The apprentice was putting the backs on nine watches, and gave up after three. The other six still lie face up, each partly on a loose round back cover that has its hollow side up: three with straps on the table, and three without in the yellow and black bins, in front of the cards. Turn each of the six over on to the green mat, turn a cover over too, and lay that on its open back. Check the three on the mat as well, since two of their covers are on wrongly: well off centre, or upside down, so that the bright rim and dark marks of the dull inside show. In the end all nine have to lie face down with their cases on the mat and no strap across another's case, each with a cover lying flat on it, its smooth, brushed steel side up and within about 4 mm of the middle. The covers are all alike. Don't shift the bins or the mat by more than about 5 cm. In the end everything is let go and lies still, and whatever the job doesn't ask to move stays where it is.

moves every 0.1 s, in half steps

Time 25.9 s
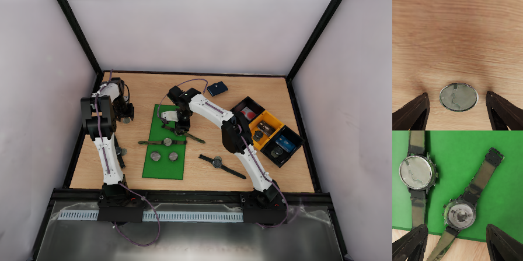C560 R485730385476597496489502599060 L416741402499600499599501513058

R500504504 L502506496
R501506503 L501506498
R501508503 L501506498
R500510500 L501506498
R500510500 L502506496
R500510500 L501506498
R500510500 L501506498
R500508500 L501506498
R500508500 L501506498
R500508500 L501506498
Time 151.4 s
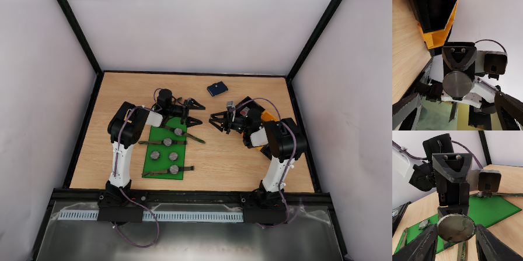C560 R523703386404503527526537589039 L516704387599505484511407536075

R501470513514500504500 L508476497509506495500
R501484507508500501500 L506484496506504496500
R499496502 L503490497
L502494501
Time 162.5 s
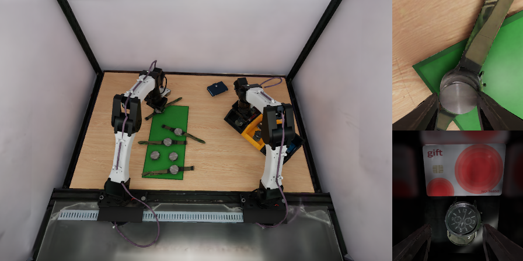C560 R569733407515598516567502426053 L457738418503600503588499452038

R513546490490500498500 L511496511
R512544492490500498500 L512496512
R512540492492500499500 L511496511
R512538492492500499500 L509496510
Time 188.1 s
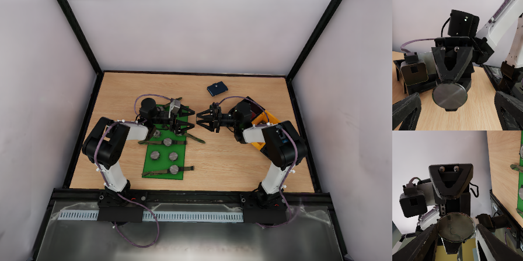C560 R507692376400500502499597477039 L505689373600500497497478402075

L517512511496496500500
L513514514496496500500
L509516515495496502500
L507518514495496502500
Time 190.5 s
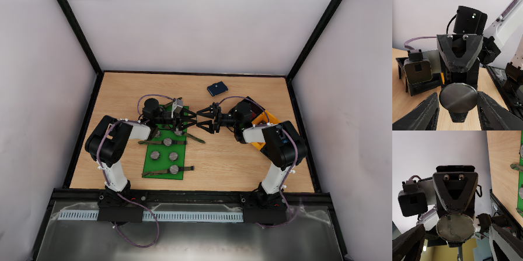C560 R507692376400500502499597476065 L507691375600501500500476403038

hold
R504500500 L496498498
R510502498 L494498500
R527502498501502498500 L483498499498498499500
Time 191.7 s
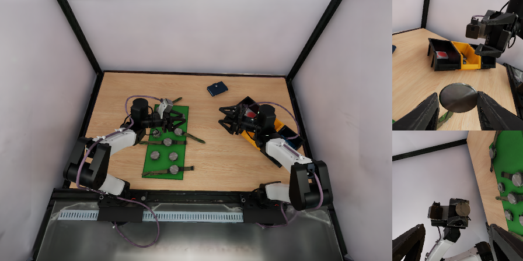C560 R533688378413519546507596473064 L492693376594522528534464413038

R631616507446566421487 L399618514436440575500
R636610507444554411491 L397612513437448582500
R637600499442544406500 L393602507442454586500
R642594488440530401500 L390600499443466593500
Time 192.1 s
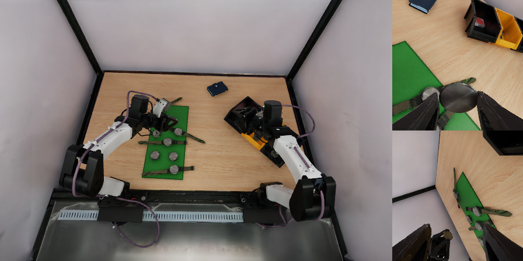C560 R551695383444556561528582451053 L481703380572559538565463433038

R643598480432522398500 L386606493440474596500
R646598472426508397500 L382612487436484601500
R646592468422500396500 L379606478435494603500
R638584465423490405500 L386596472440502596500
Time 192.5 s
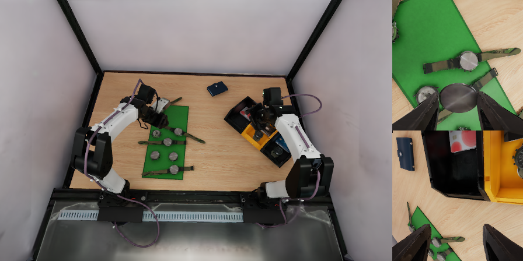C560 R569703385482588544553547429053 L468715383536590523582481446038

R629580461426486413500 L392588468445508590500
R603576461439486433500 L411580465455508570500
R583572463452488449500 L430572464464508554500
R554556469467490469500 L454554470476506536500
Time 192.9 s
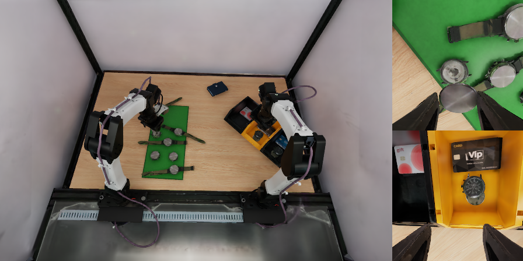C560 R582712383509597521565511425053 L457726381507600503584496446038

R537542479477492482500 L470538479486504522500
R523532481483496489500 L482522486492502514500
R517530481485496494500 L486516487494502510500
R512530481485498494500 L488516486494500508500
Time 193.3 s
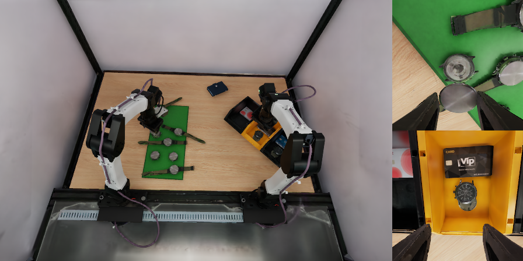C560 R584713383513597520567506426053 L455727380502600501583499445038

R512530481486498496500 L491516485494500508500
R510530480486498496500 L491516485492500508500
R510530480486498496500 L491516485493500506500
R510528482486500496500 L491514485493500506500
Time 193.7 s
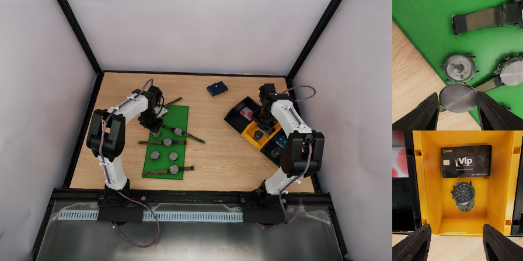C560 R585715382513598517568504426053 L455728380501600501583500444038

R506522485488500497500 L493512486494500504500
R504510491494500498500 L495510487494500504500
R501502492 L496508488
R500498494 L497506492
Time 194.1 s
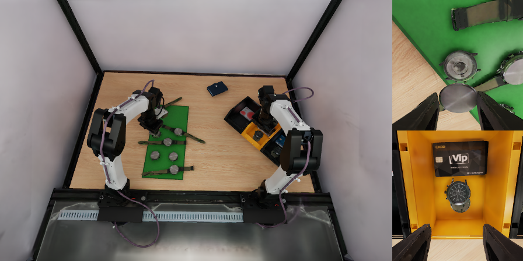C560 R586718381515598514568500427053 L454729379499600499583500444038

R500496496 L498502495
R499494497
R498494499
R498494499
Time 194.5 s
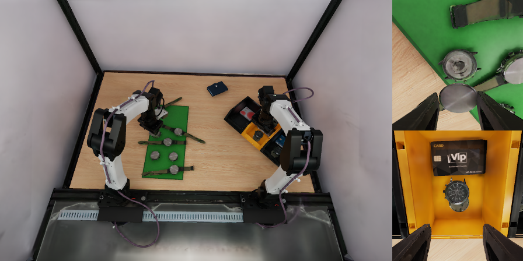C560 R586718381515598513568500427053 L454729379499600499583500444038

R500494500
R499494502
R499494502
R499496502
hold
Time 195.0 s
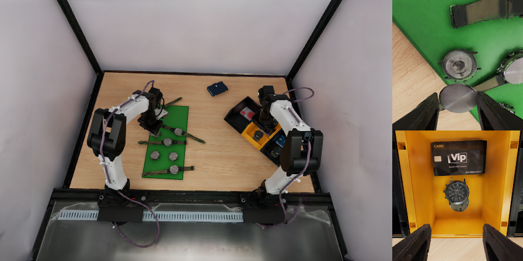C560 R586717381515598514568500427053 L454729379499600499583500444038

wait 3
R499506502 L501500503
R501510503 L503504503
R506526507501500503500 L508510508
R509542510 L511518511
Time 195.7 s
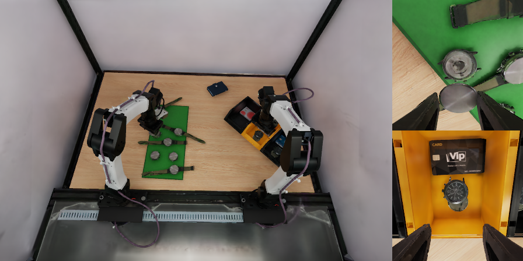C560 R586718380515598513568500426053 L454730379499600498583500444038

R513558516505500504500 L515526515
R514568523506500507500 L519528521
R513572527506498507500 L522524525
R508572532506498507500 L521520528508498497500
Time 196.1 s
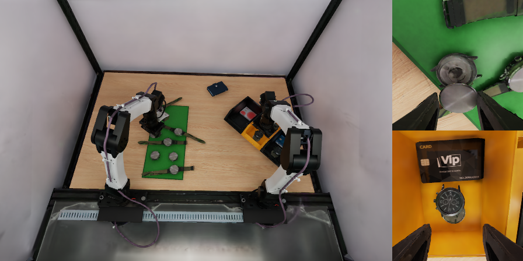C560 R589726380515598514566501425053 L455735378498600494583499444038

R504564532506496507500 L518512529510498498500
R500556530506496507500 L517510527510498498500
R499546528506498507500 L514508523508500497500
R499542523504498506500 L513508521508500497500
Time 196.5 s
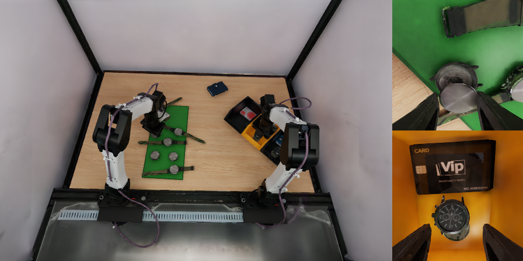C560 R590733383514598516567502425053 L456736379498600495583499444038

R497538518502498505500 L512506518508500497500
R495536513 L510504517508500497500
R494534508 L509504515505500498500
R495532507 L508504512
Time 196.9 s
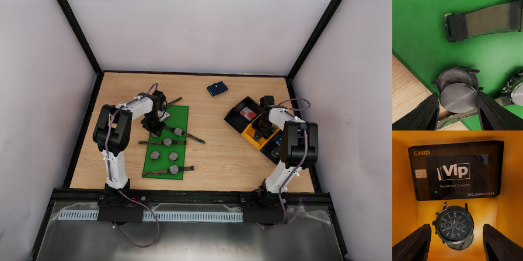C560 R591735384514598517567503425053 L456737380498600496583499444038

R495528507 L508504512
R494528504 L508504512
R495526502 L508502512
R496524500 L507500509
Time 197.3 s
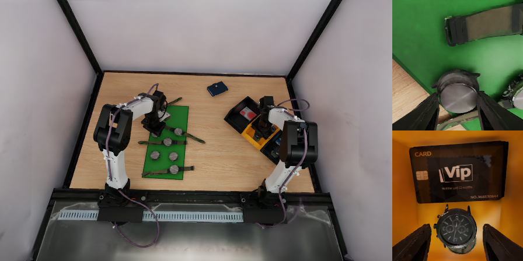C560 R590736385514597518567504426053 L456737381498600497583499444038

R496522500 L506498507
R496522500 L504498506
R496522500496498505500 L502498505
R496518500 L501498503
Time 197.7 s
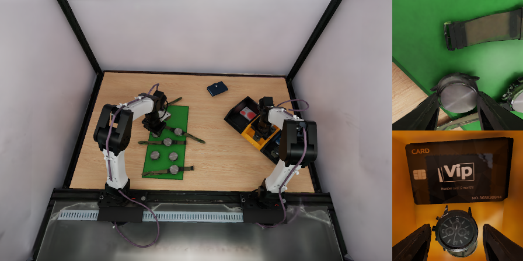C560 R590738385513598516567504426053 L457738382499600498583500444038

R497510501
hold
hold
hold
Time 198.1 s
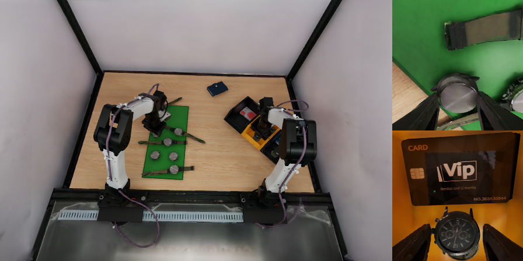C560 R590739385511598516567504426053 L457738382499600498583500444038

hold
hold
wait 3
R500498500501500498485 L499498502502500501518
R500498500501500498485 L500498500500500500518
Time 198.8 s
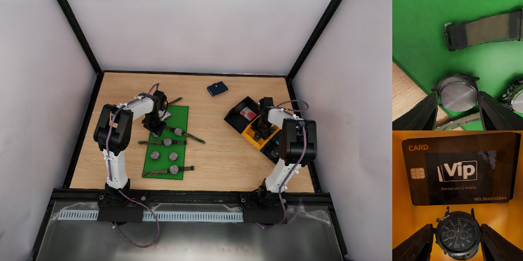C560 R590739385511598516567504426048 L457737382499600498583500444048

R500498500501500498490 L500498500500500500514
R500498500501500498491
R500498500500500500491
R500498500500500500491
R502496501 L498498499
R500492500 L498494499
R499480497 L498486499
R499468497 L499478497
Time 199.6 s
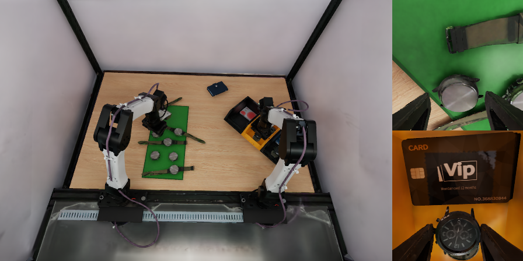C560 R590739384511598516567504426047 L457737383499600499583500444055

R496446494 L500462496501500498500
R494424493 L500450494502498496500
R493398497 L512432492510488482500
R488382493 L524416495519480469500
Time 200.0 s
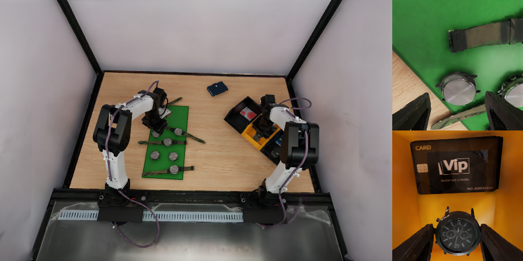C560 R590731383511598515567504426047 L458732383501600501584499446055

R479378487504500502490 L545404497534466445500
R474380480503502503490 L557410494540458426500
R450394479507506518490 L569422496542456409500
R429406483510510532490 L580424512543458397500
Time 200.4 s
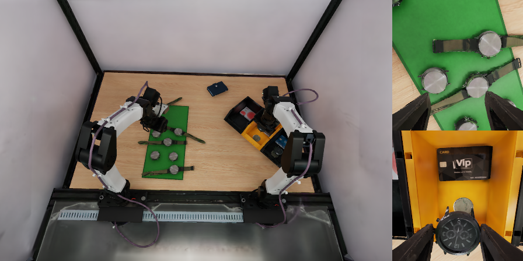C560 R586716382509598519568508427047 L465721379528594520590482460055

R390424493517514557490 L587418526543468392532
R361432505524516577490 L591408532545478389532
R338438514524514593490 L595398533543492388521
R325444520525510601490 L592388530542504390500
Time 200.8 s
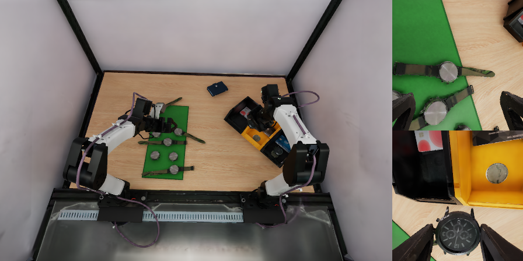C560 R569708382481594529557534426047 L477715380562568539578447467087

R316448525516502607490 L589378526542518394500
R313446528513496609490 L587370521544528399500
R311434531506486611490 L583376515542538411500
R311428531502478609490 L580388505538544420500
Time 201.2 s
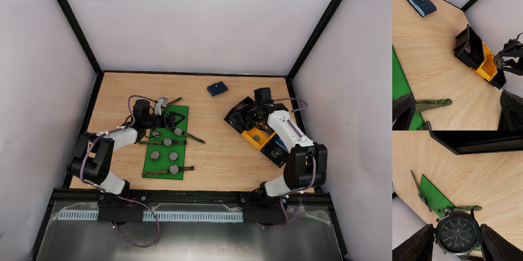C560 R545705384442575532537559428047 L490704385587530540547424455087

R312426529493466605490 L572404498534542439500
R314430524487456603490 L563412490533536453500
R330430518483448593490 L551420487529526467500
R344420515486446585490 L536428491527518477500
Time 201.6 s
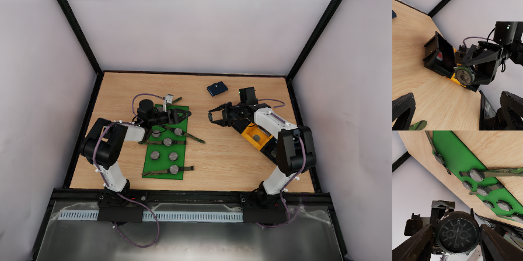C560 R521704387413547514522563426047 L499697386595509529524420445087

R382410513495454569490 L518448494521510485500
R413410507500462556490 L507466494516506492500
R449422498503472540490 L504478495513504495500
R470436498504480528490 L502482494512504496500
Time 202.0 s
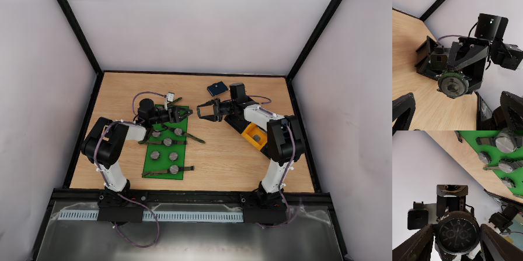C560 R509698389404528501518565426047 L500694386596505527520421442087

R482450497505486519490 L502482494512504496500
R484460496503488514490 L502482496512504496500
R486466496504488512490 L502484496510502496500
R486468496502488510490 L501488498508502497500
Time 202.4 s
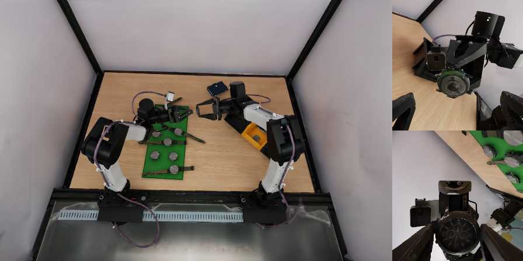C560 R508695389403524499517566427047 L501692385596502526518423439087

R488472497502490510490 L500494500
R493482495501494507490
R498494495
hold
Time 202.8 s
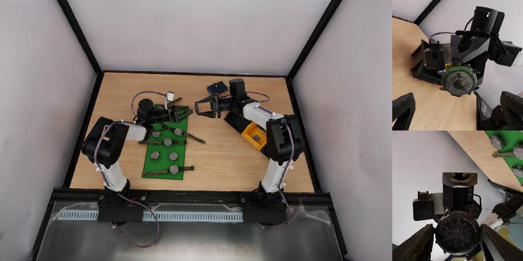C560 R506692389402520496517568429047 L501691385597501525517424437087

R501506498
R501508498
R501508498
R503508499
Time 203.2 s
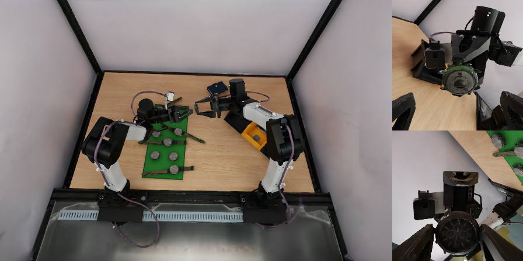C560 R506691389402520495517568429047 L501691385597501525517424437087

R503508499
R503508499
R503508499
R502506501
hold
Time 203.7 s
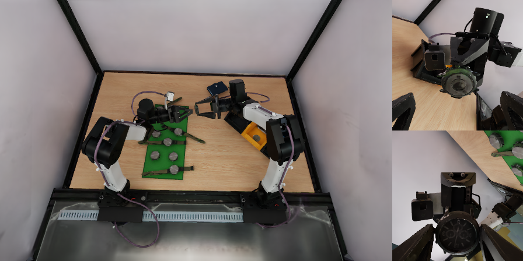C560 R507692389402520495517567428047 L501691385597501525517424437087

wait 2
L504502502
L506502502
L514500502
L523502501
L532502502
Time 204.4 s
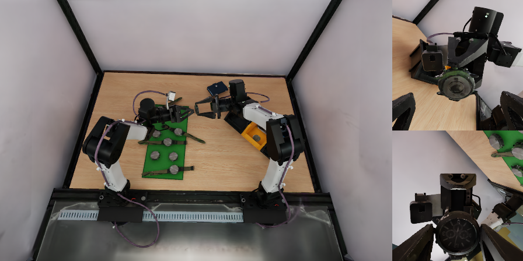C560 R507692389402520496517567428047 L503691385597501524516424437087

L534502506
L528504510
L522504509
L514504508
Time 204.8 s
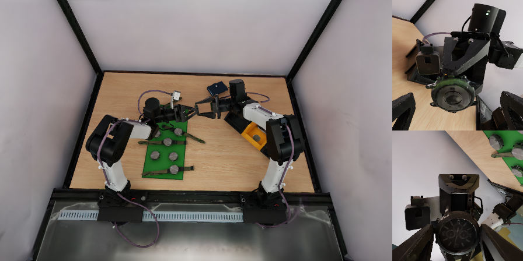C560 R507692389402520496517567428047 L507691386597501524516424437087

L510504506
L507502505
L505502504
L503502503
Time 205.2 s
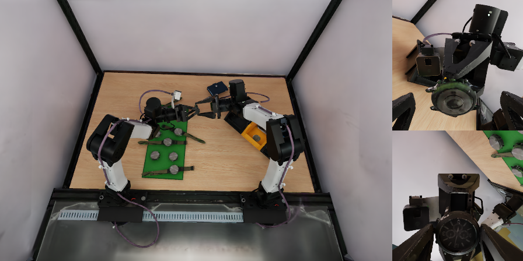C560 R507692389402520496517567428047 L508691386597501524517424437087

L502504501
L502504501
hold
hold
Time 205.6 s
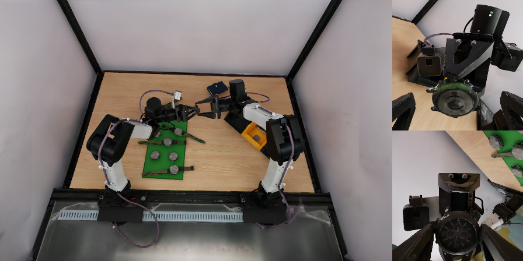C560 R507692389402520496517567428047 L508691387597501525517424437087

hold
hold
hold
L500500500500500500460
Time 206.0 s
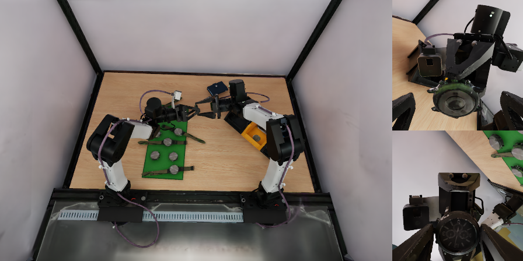C560 R507692389402520496517567428047 L508691387597502525518424438081

L501502498500500500460
L500502500500500500464
L502496496503502499486
L500498496503502499487
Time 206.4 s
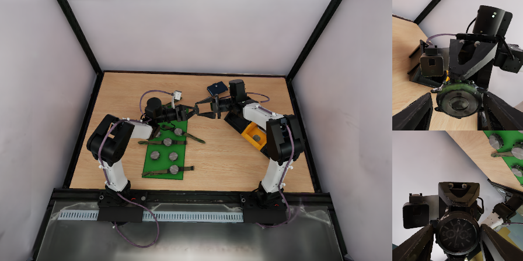C560 R507692389402520496517567428047 L508692387596502526518423439052

L502498496503502499487
L501498498
R500500500501500498528 L501498498
R500500500501500498528
R500498500500500500522 L499496497
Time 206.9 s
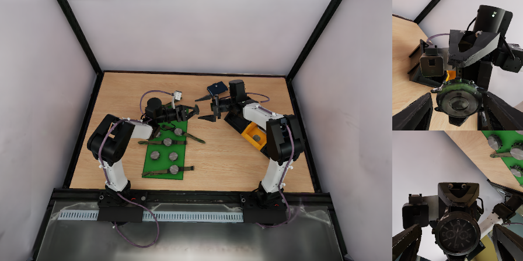C560 R507693389402521496517567428073 L508692387597502526518423439051

R499496502 L499494497
R499494502 L499494497
R499494502 L499496497
R504494502 L494498498
